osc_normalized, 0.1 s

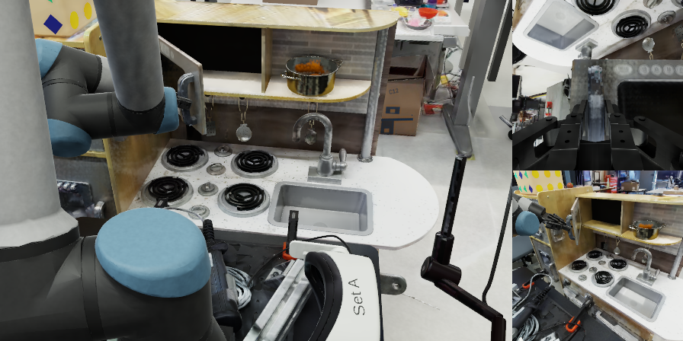R 507 137 325, 62 -61 -50, 71 71 1, 17. Camera -378 -181 786, 81 15 -56, 18 -98 0

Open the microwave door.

[-0.004, 0.005, 0.000, 0.000, 0.000, 0.000, 1.00]
